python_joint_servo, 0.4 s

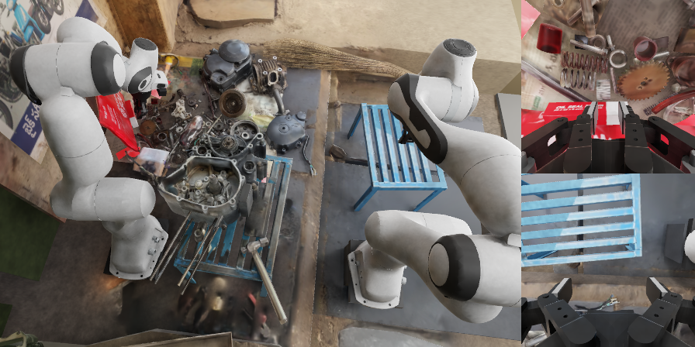R joints 1 -40 0 -153 1 112 45, 333 -391 318, 0 1 -100, -100 -1 0, 85. L joints 6 20 2 -134 30 142 -2, 462 516 56, -18 30 -94, -87 -50 0, 25. Camera -282 -17 1219, 42 3 -91, 11 -99 2
right.servo_j([0.017, -0.697, 0.007, -2.666, 0.013, 1.963, 0.790])
right.gripper.move(0.085)
left.servo_j([0.111, 0.345, 0.038, -2.333, 0.526, 2.470, -0.038])
left.gripper.move(0.025)

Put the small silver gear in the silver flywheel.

left.servo_j([0.116, 0.394, 0.049, -2.315, 0.537, 2.507, -0.043])
